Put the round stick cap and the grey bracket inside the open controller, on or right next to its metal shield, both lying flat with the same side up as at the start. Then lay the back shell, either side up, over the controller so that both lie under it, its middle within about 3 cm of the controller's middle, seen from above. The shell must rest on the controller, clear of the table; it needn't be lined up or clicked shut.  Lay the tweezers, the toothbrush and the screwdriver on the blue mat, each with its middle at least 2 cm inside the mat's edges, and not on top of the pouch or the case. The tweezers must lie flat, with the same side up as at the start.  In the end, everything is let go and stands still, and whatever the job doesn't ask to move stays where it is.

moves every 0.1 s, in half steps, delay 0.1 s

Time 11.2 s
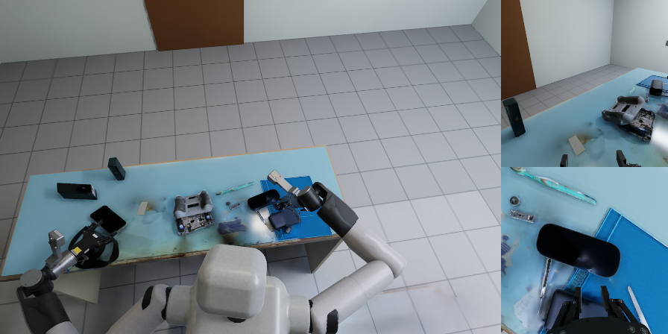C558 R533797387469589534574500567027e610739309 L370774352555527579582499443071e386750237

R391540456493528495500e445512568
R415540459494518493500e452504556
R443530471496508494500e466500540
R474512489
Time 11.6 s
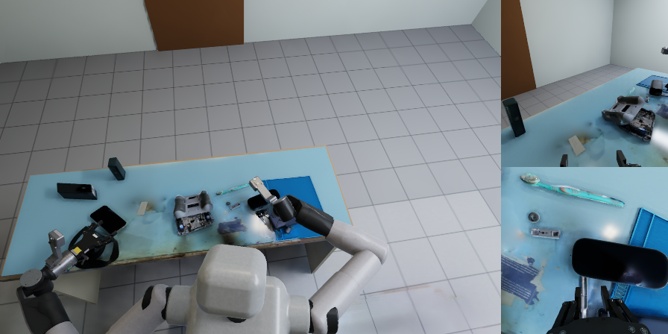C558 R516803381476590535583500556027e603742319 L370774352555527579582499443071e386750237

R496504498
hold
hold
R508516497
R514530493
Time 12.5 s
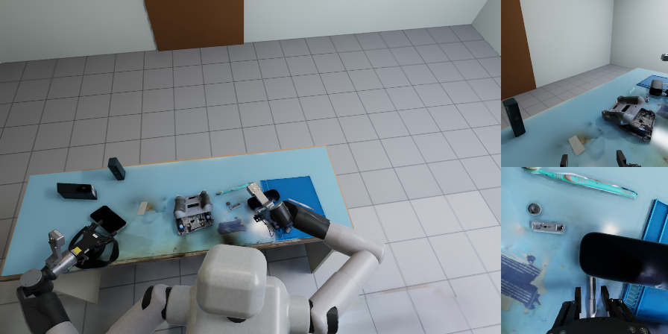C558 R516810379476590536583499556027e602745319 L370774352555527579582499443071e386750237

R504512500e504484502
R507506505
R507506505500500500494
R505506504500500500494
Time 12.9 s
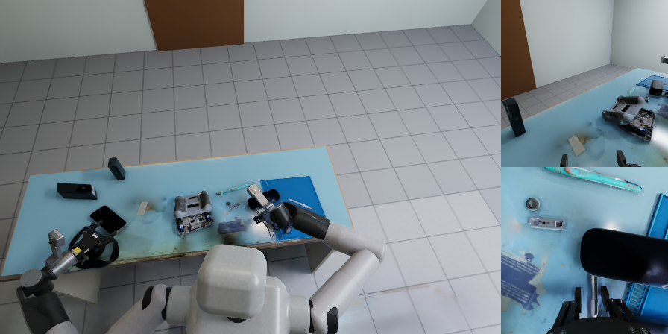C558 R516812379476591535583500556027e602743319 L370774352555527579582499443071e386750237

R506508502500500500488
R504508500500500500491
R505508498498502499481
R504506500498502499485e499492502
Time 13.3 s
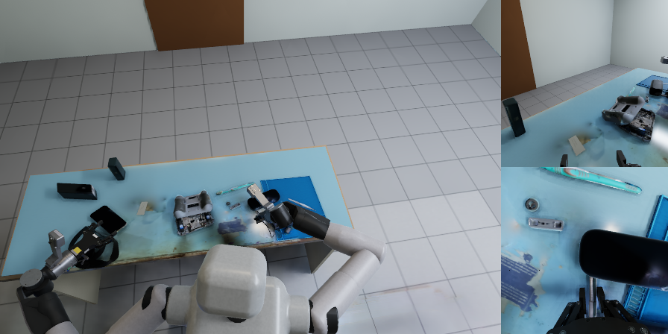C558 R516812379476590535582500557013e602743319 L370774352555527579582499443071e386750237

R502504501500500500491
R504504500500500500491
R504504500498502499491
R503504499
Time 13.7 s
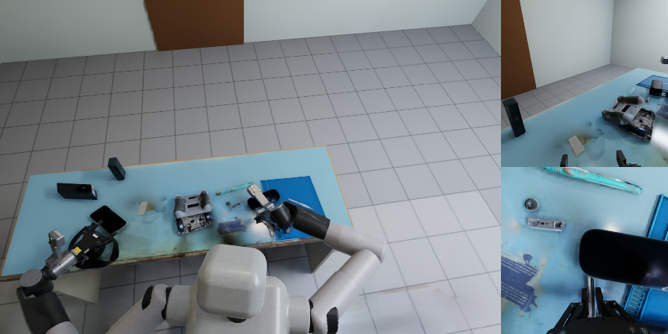C558 R516812379476590535582500557010e602743319 L370774352555527579582499443071e386750237

hold
hold
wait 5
R500492489
R499482478
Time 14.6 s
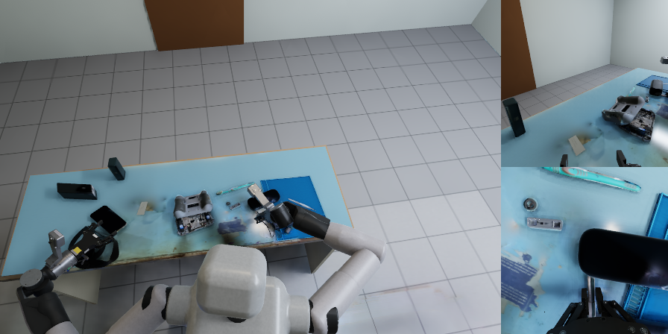C558 R516812379476591535583500556010e602742319 L370774352555527579582499443071e386750237

R509454480
R521430492502498501491
R562426507506496501491
R595436512504494500491
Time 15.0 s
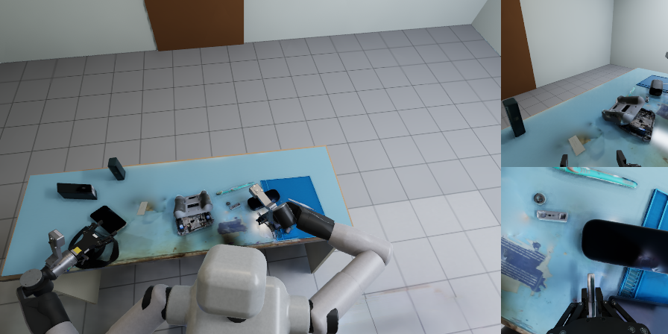C558 R519804375476591533582501558010e606739315 L370774352555527579582499443071e386750237

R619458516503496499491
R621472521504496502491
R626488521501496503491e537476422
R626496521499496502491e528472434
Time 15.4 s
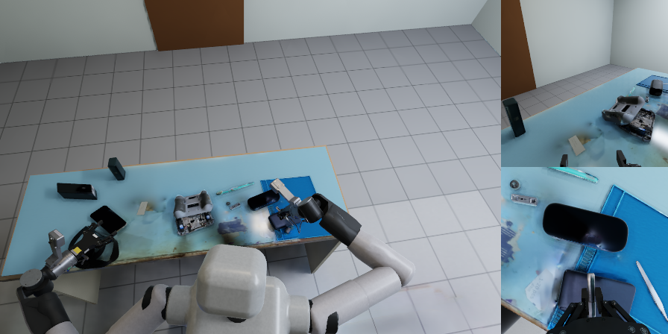C558 R541797378474591533578500563010e615735301 L370774352555527579582499443071e386750237

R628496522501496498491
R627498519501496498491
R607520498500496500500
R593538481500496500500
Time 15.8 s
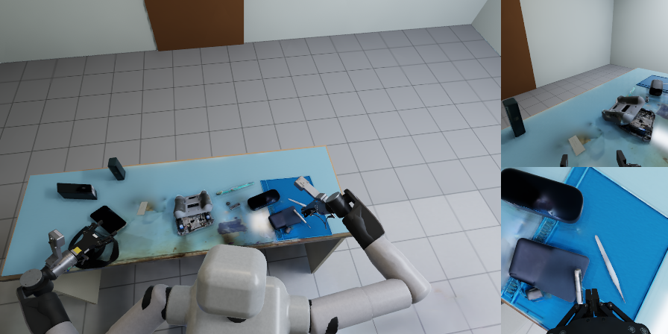C558 R565798381472591532574499567000e620731290 L370774352555527579582499443071e386750237

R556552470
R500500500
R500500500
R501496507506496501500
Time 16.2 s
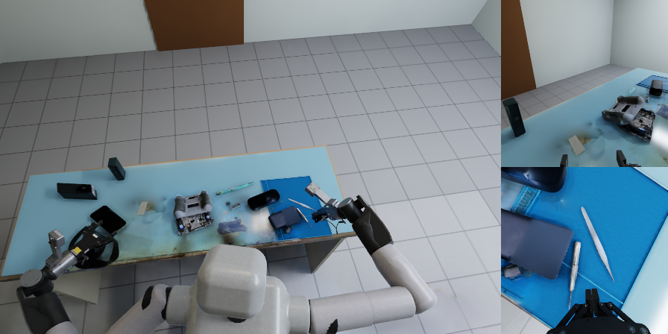C558 R574804378472591530574500568000e621731284 L370774352555527579582499443071e386750237

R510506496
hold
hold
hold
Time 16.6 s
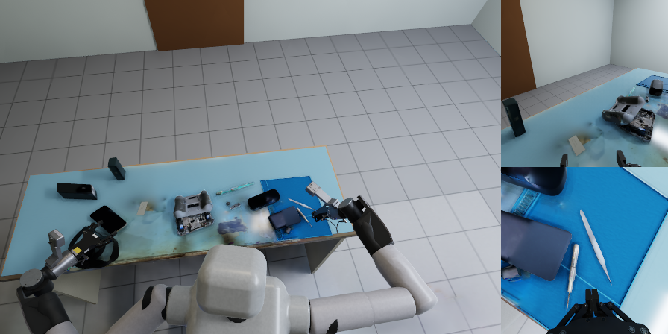C558 R574804378472591531573499568000e621731282 L370774352555527579582499443071e386750237

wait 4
R494498493506506507514
R491498485512512512511
R488502471519520517519
R484502465526526522511
R486504461519520517507
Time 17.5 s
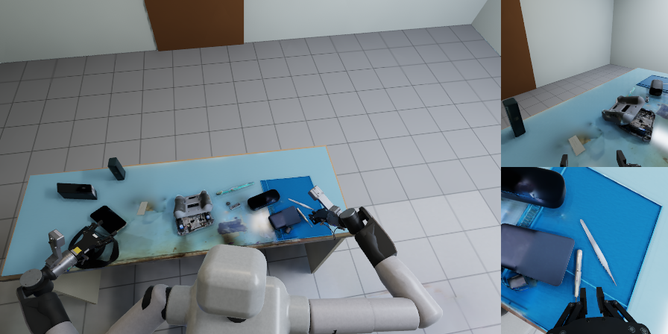C558 R572802376467582546580498560016e622730274 L370774352555527579582499443071e386750237

R489508460509512510500
R490504478504504506500
R498504490
hold
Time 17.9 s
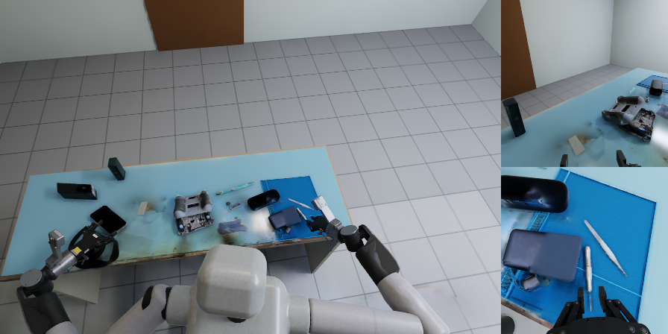C558 R570803371466576555585500553020e622729263 L370774352555527579582499443071e386750237

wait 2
R497510503502500501500
R495518507505500504500
R493528512508498506500
R492532514508498506500
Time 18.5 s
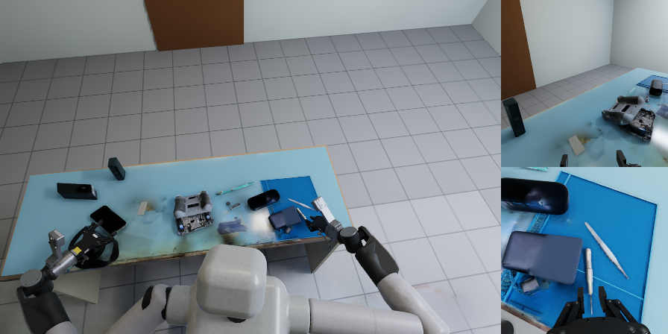C558 R569804372464574557584500554020e622729264 L370774352555527579582499443071e386750237

R490532513505498504500
R489528515
R491518511
R493510506
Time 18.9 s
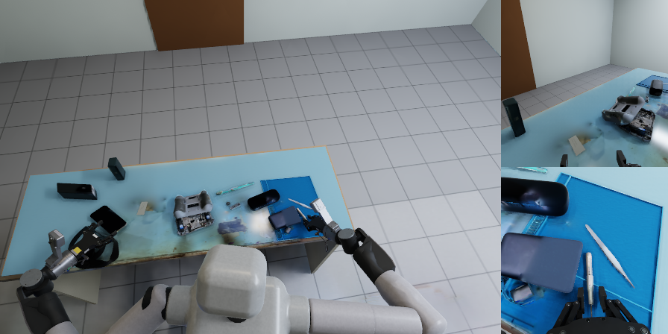C558 R567809375462571559584500555020e622730268 L370774352555527579582499443071e386750237

R496508505
R496508505
R497508503
R499506502
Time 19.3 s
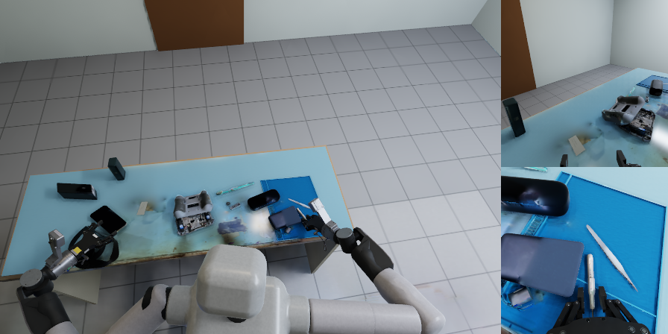C558 R566811376462571559584500555020e622731269 L370774352555527579582499443071e386750237

R500506500500500500494
R500506500500500500494
R500506500500500500481
R500504500500500500484
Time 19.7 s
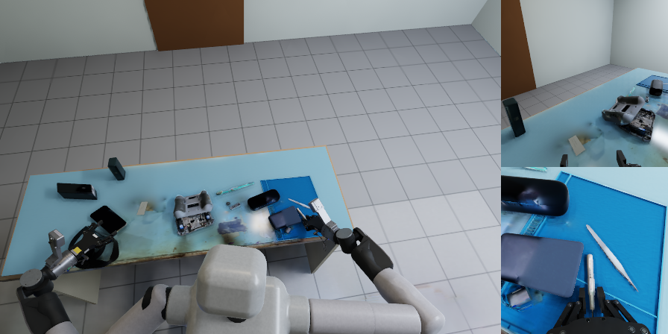C558 R566811376461571559584500555013e622731270 L370774352555527579582499443071e386750237

R500504500500500500492
R500504500500500500492
R500504500498500499492
hold
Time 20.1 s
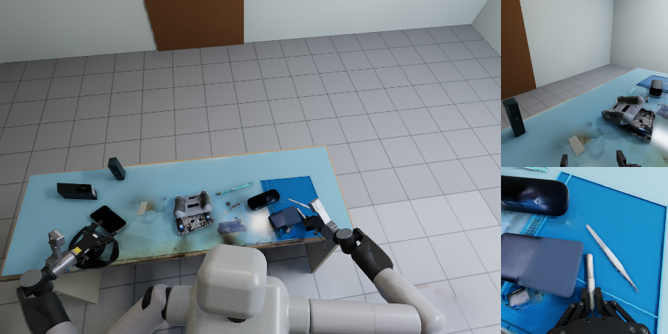C558 R566811376461570560584500555010e622731270 L370774352555527579582499443071e386750237

hold
hold
hold
R500488500
R503474499
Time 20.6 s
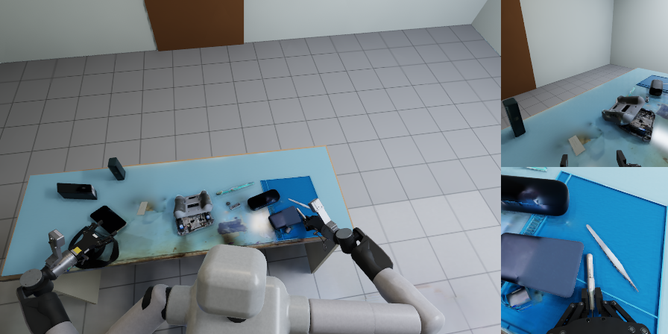C558 R566811376462571559584500555010e622731269 L370774352555527579582499443071e386750237

R519470495502488501492
R535470495504478502492
R554488497503480499492
R551502498503482499492
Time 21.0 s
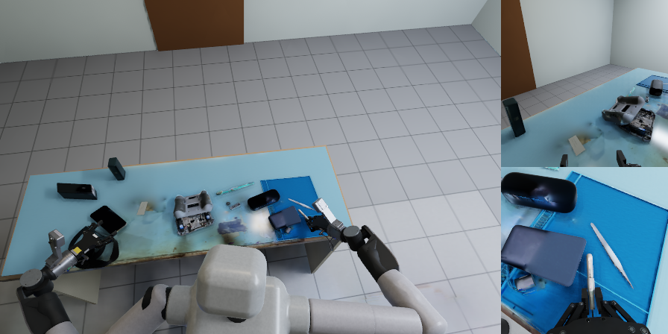C558 R570808374455571554577501564010e622730267 L370774352555527579582499443071e386750237

R534512497500490500492
R520518500
R503516499
R498510499
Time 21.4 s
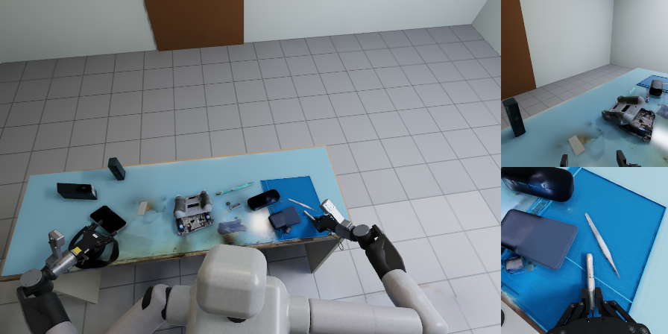C558 R576810374452571551573500568010e622730267 L370774352555527579582499443071e386750237

R497502501500500500514
R499496502502500501513
R499496502502500501510
hold
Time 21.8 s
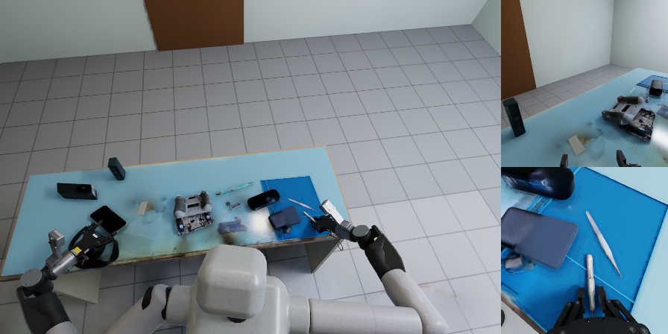C558 R576811374451571551573500569020e622730267 L370774352555527579582499443071e386750237

hold
hold
R490478504
R481458509499498497500
R450438526499486493500
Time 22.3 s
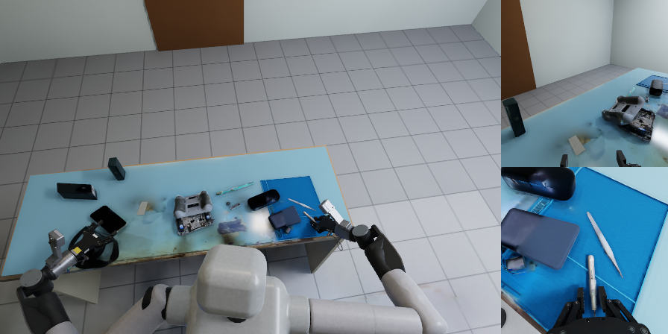C558 R575809373452572551573501568020e622730268 L370774352555527579582499443071e386750237

R425430538497478488500
R399428548498468484507
R393430552499464482507
R390440555500462480508
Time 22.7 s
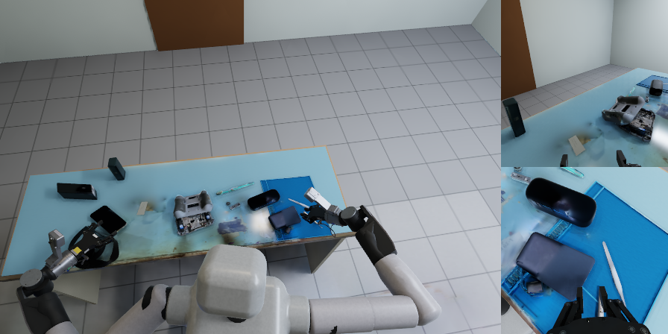C558 R561798379452579539561497579024e621731280 L370774352555527579582499443071e386750237

R390450555500462478500
R388468554500460478506
R388478554501460477500e430494633
R388490552504460476505e419492624
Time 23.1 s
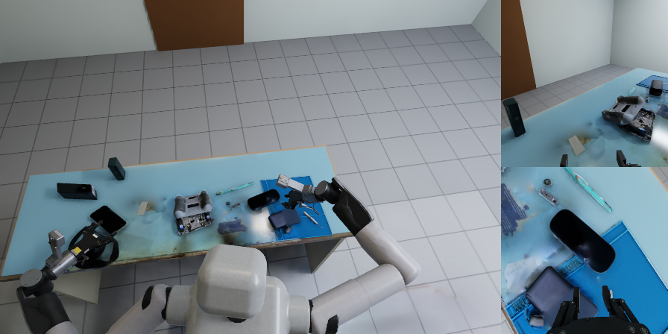C558 R540791390457586526537490592032e613729305 L370774352555527579582499443071e386750237

R381494549505458478500
R388506548507458479500
R389510551509460478500
R392526550509462478500
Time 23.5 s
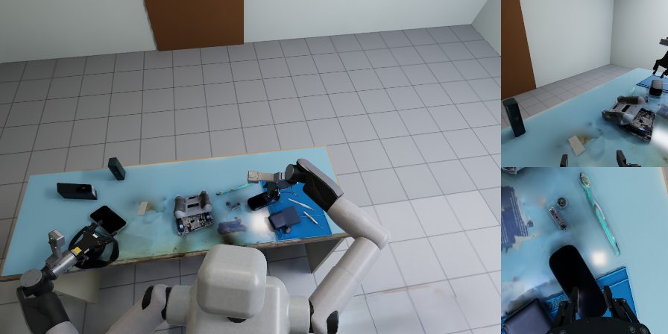C558 R519792400465592519507483598035e595726327 L370774352555527579582499443071e386750237

R391532547510462481500
R399540544510466482500
R405542540511470485500
R427536530507480490500
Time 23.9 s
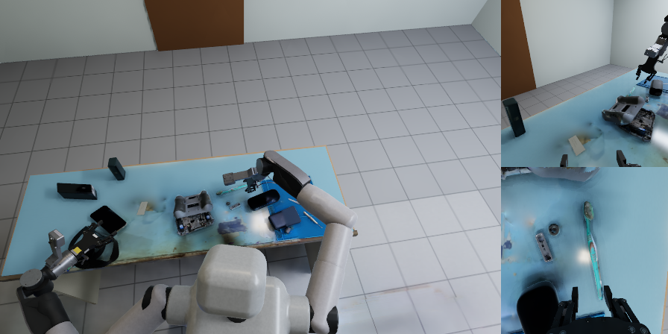C558 R499798410473594518479476595035e573725339 L370774352555527579582499443071e386750237

R446528520503488493500
R474514511
R489506500
hold
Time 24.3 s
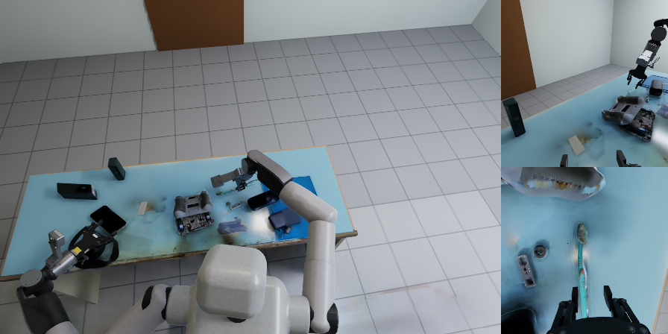C558 R489802413475595519471474592035e560727343 L370774352555527579582499443071e386750237

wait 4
R506516501
R513530499500498500500
R512538498
R507536499
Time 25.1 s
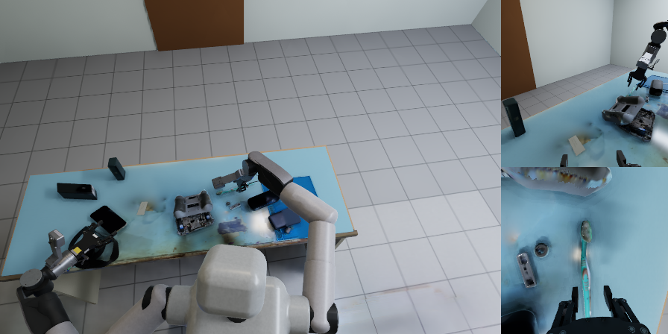C558 R491806413476595518470475592035e560729343 L370774352555527579582499443071e386750237

R501524498
R500512500
R499510502502498501486
R499516502502498501486
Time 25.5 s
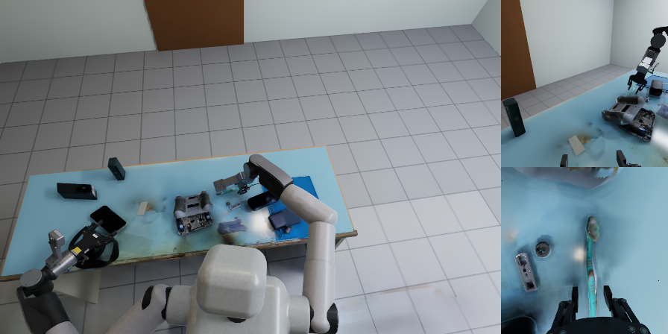C558 R492810413475595518470475592034e561731342 L370774352555527579582499443071e386750237

R500512500499500502469
R500504500500500500476
R498502499500500500488
R498500499500500500489
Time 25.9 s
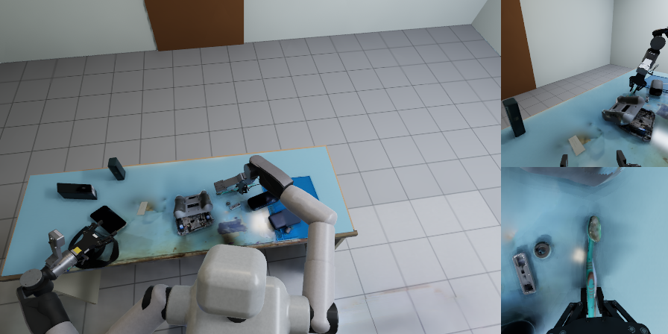C558 R492812413475595518470474592012e561732342 L370774352555527579582499443071e386750237

R500500500500500500489
R500500500500500500489
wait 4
R502484501
R506468501
R528448501498508499490
R549436501496516498490
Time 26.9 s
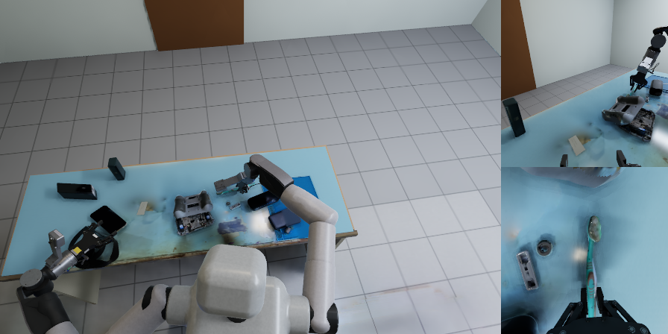C558 R493809412476595517470476592012e562730342 L370774352555527579582499443071e386750237

R577432502494526499490
R591434500492534499490
R606448502489538500490
R607460500489540500490
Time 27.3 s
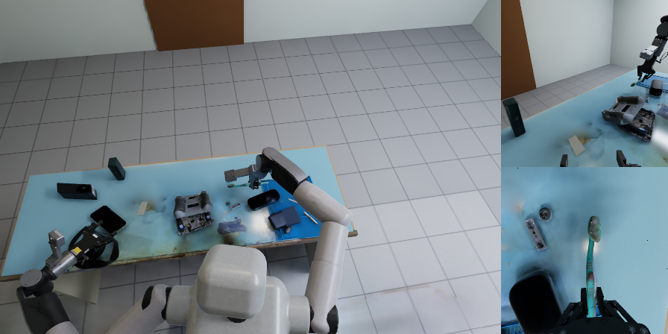C558 R508798412481597516489482598012e572724340 L370774352555527579582499443071e386750237

R612478498489542500490
R610490497488540502490
R613512496488540503490
R612524498488542503490e542500477
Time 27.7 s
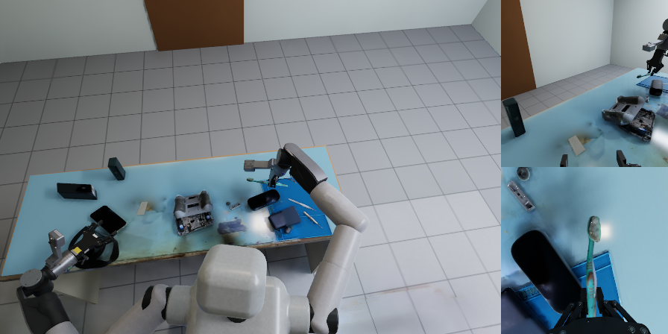C558 R530795411484598512517490598012e582722335 L370774352555527579582499443071e386750237

R605544495488538503490e536508481
R600552499490534502490
R577554498493524501490
R562554496495514502490
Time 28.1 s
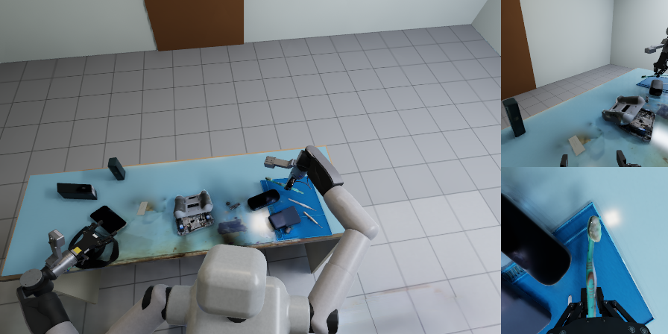C558 R549803410485598509541498591012e589724332 L370774352555527579582499443071e386750237

R532540496497506501490
R518530499
R503516499
R500510500
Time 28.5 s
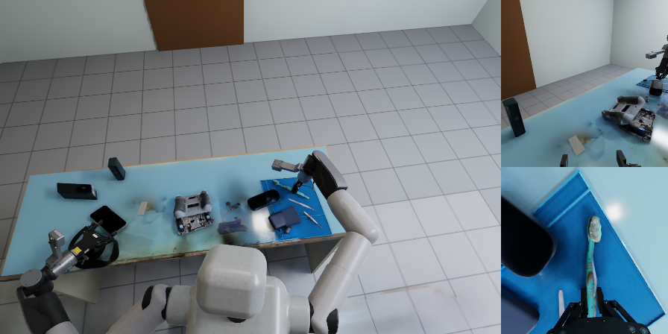C558 R555810410485599508545500589012e591728331 L370774352555527579582499443071e386750237

R499502502502500501517
R499498502502500501516
R500498500499500502513e497490501
Re497488501
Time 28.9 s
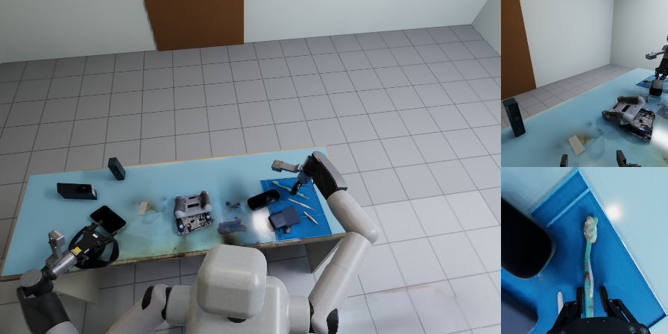C558 R555811409484599507545500589025e591728331 L370774352555527579582499443071e386750237

R505496504
R498494504
R497496503
R499496502
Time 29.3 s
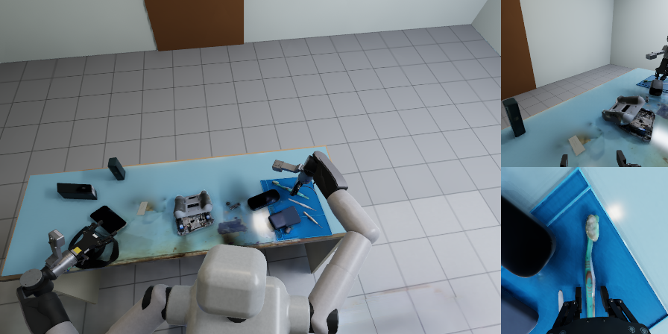C558 R556811409484599507545501589026e590727331 L370774352555527579582499443071e386750237

R499498502
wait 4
R500478500
R500456500502500501500
R499434502509500515500
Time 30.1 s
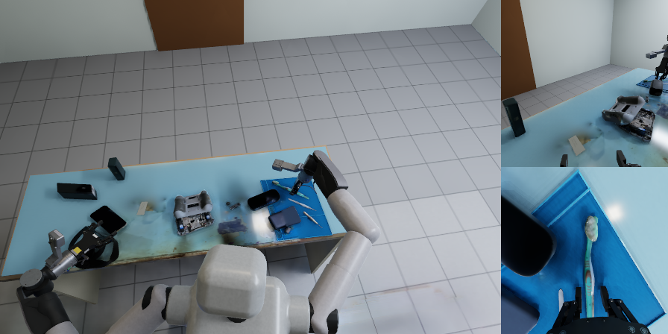C558 R555809410484598508545500589026e591726330 L370774352555527579582499443071e386750237

R502428501513500525500
R508436501512502523500
R504448502509502515500
R500472500504500506500
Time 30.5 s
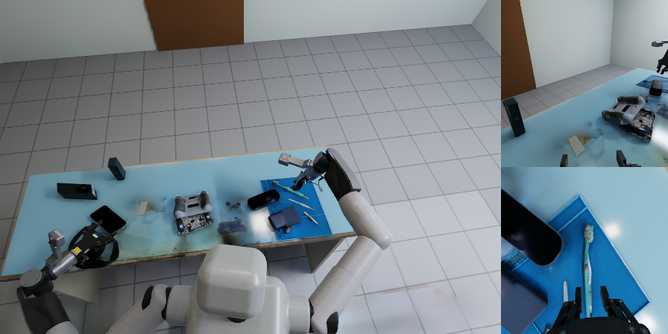C558 R555796410471595514545500589026e598723325 L370774352555527579582499443071e386750237

R502490501
hold
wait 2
L508500506501502498500e498504504
L530502521498506495500e497512512
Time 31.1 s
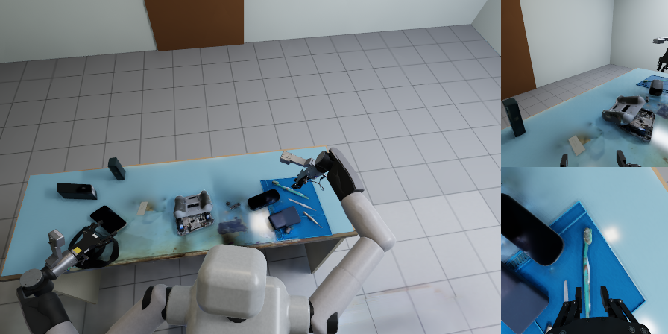C558 R555794410470594516545500589026e599722324 L370774352555527579582499443071e386750238

L563500542498512490500e492526525
L593494562498518488500e488536538
L622486571497524488500e486544553
L644474575496530490500e483546566
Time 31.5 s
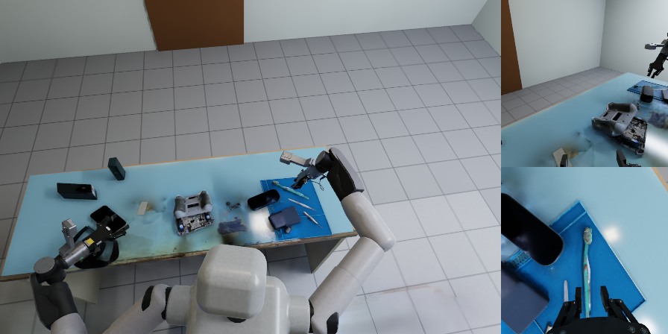C558 R555794410470594515545500589026e599722324 L384775361563526573577491437071e385755243

L660462573496534494500e482544577
L668454561496534500500e481538585
L669448546497534507500e484530589
L664446529496534514500e483522591
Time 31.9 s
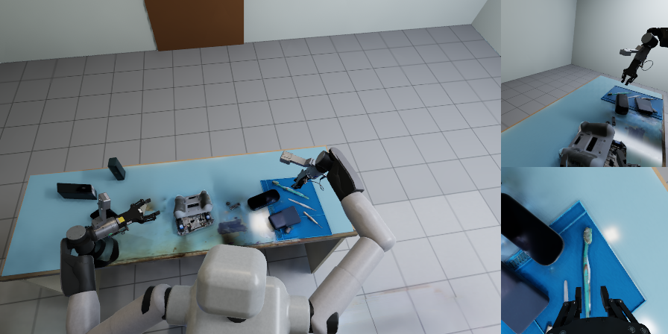C558 R555794410470594515545500589026e599722324 L415769373578528556561484422071e381763257

L651446514498530521500e483510591
L631450499500526526500e485500585
L611458489503520528500e487492577
L589466486505514528500e489486567
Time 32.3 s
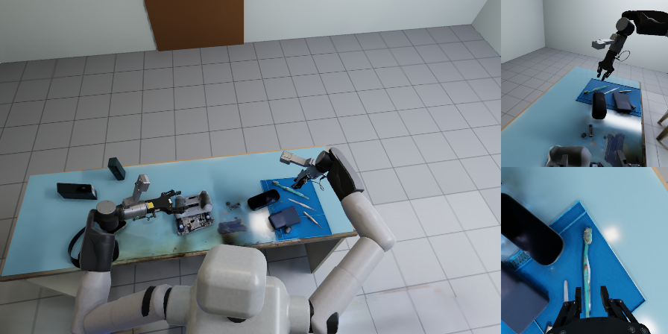C558 R555794410470594515545500589026e599722324 L443762375582542539548488413071e378764274

L568474483503512528500e491482557
L548480485505508524500e493482547
L531484489506504518500e496486531
L518490493504502510500e497492518
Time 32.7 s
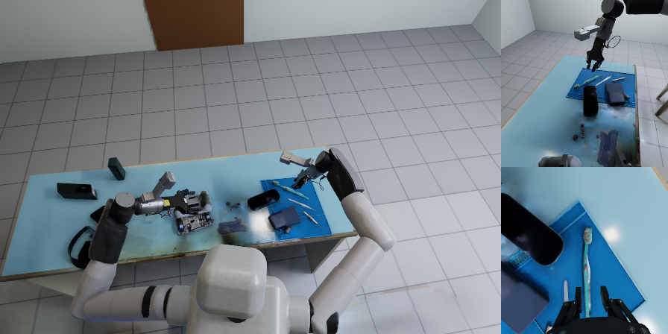C558 R555794410470594515545500589026e599722324 L455758372576555534543497410071e377762284

L507494499e499496508
hold
hold
hold
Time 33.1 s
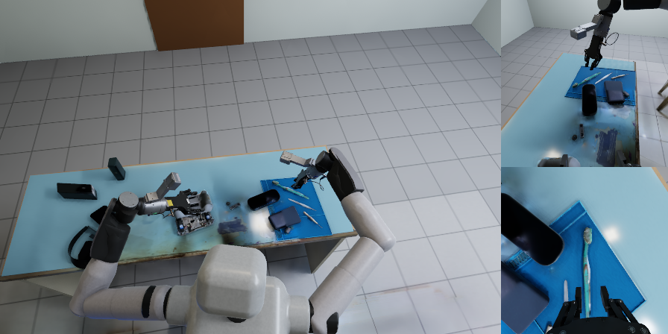C558 R555794410470594515545500589026e599722324 L457757371574557535542500409071e376761286

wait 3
L512518507498500504493
L526534515497500507494
L547560522493500512482
L561576530490500518485e499472565
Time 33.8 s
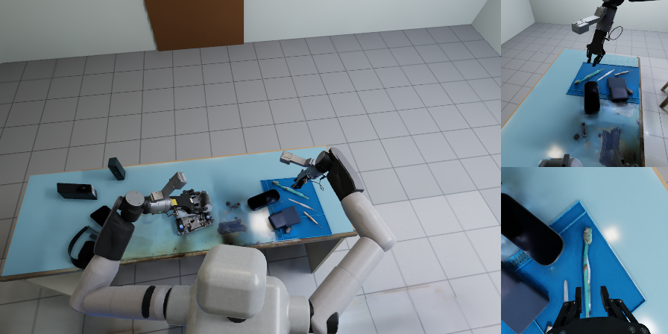C558 R555794410470594515545500589026e599722324 L460762374571561535544500410063e377760290

L572588535488500523475e515484591
L572594540488500528483
L583592540487502525484
L588590539485502524492
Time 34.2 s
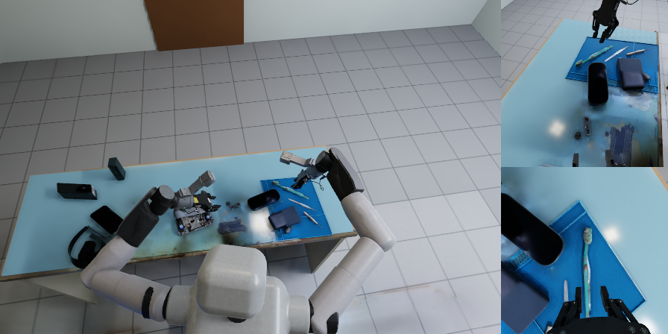C558 R555794410470594515545500589026e599722324 L473782382559575530546500411037e381759307

L575588538488500523495
L562584539492500523500
L549566527494502515500
L538548518494502508500
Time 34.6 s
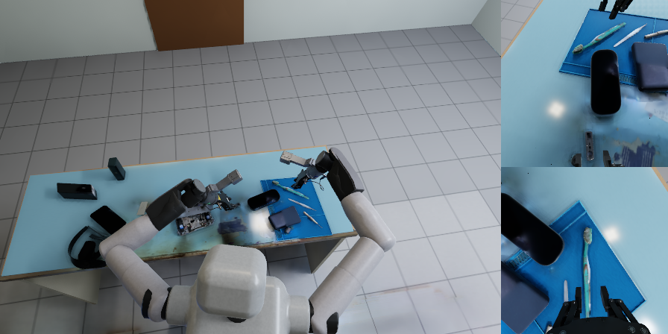C558 R555794410470594515545500589026e599722324 L487799390547585524546500411031e391755326

L519522510e517488522
L508506501e502486510
L498498504
hold
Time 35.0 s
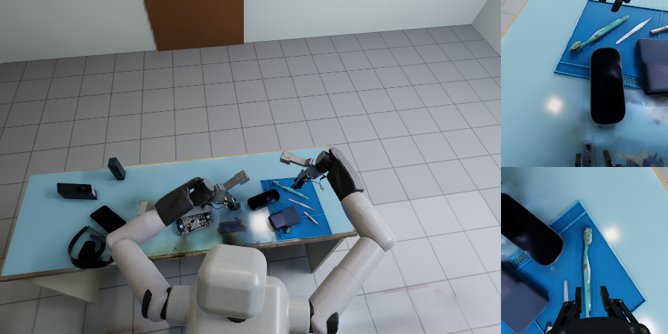C558 R555794410470594515545500589026e599722324 L490803391544587522545500411031e395754331

hold
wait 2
L503508503500496500500
L504514506500494500500
L508526501498492499500
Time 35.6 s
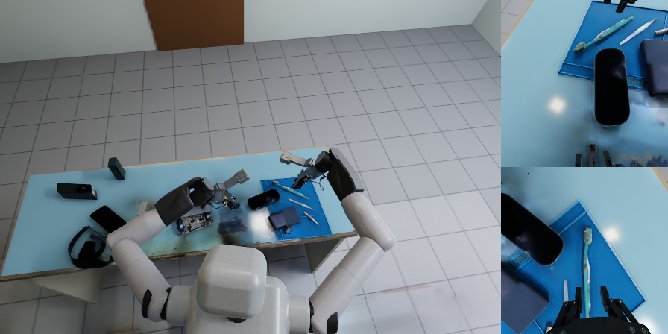C558 R555794410470594515545500589026e599722324 L490803393544587525547501412031e396754331

L507534499498490499500e504506500
L505536493496494498500e497492503
L496532498
L497516503
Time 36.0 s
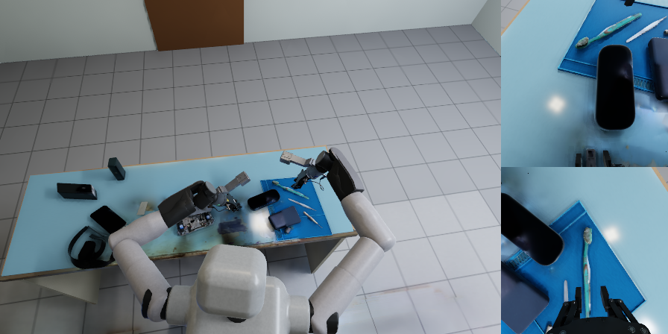C558 R555794410470594515545500589026e599722324 L492809393543586525551500414031e396755331

L500510500
L500510500500498500489e495476507
L501512498500498500489e494472508
L495506502501500503473
